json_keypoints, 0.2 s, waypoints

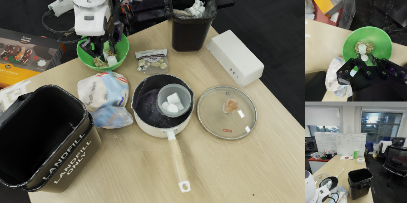R 371 -233 50, 0 0 -100, -46 89 0, 39. Camera 848 -225 632, -43 12 -89, 27 96 0
{"arm": {"points": [371.8, -233.3, 170.5, 385.0, -259.5, 50.4, 357.4, -206.9, 50.6]}}

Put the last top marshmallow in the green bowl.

{"arm": {"points": [376.5, -230.0, 199.4, 388.7, -256.8, 79.3, 363.5, -203.0, 79.5]}}
